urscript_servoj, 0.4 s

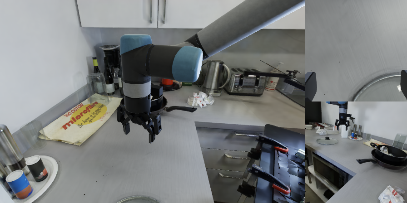R joints -168 -68 103 -126 -90 92, 540 257 183, 1 0 -100, -98 -19 -1, 85. Camera 276 533 504, 54 -71 -45, -79 -61 1
servoj([-2.9237, -1.1793, 1.7973, -2.1944, -1.5700, 1.5988])
rq_move(1)

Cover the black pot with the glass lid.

servoj([-2.8329, -1.1514, 1.8228, -2.2457, -1.5702, 1.6902])
